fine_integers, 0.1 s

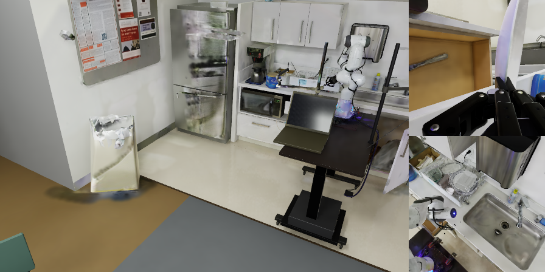R 327 266 158, -26 75 -60, 7 64 77, 4. Camera -3036 -241 1180, 76 45 -46, 51 -86 0
32712,26620,15776,709,-25926,-12330,429

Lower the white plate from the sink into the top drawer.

29069,29028,15029,-3528,-26530,-11586,0
